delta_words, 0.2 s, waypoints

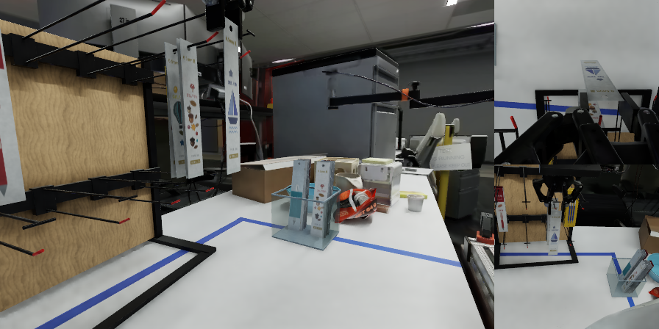R -24 -127 322, -1 100 0, -47 -1 -88, 33. Camera 267, 0 13 99, 100 2 0

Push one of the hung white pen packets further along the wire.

R left 15 up 1 away 10 ccw 1 close 33
